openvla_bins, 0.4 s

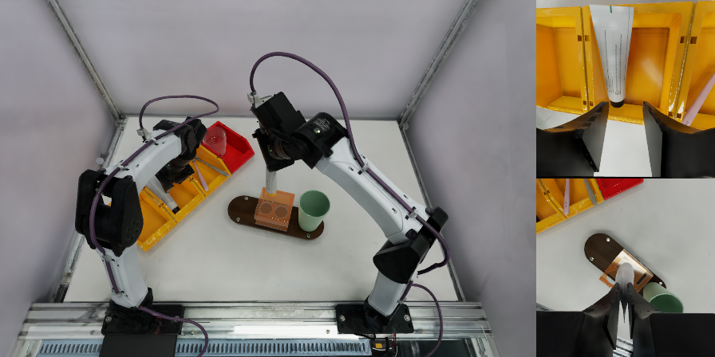R 7 -43 726, -29 -6 96, 90 -36 25, 11. L -293 15 884, -56 31 77, 59 -51 63, 41. Camera 862, 3 -55 -83

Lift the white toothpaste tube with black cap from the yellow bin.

128 128 128 128 128 128 0 128 128 128 129 128 128 113
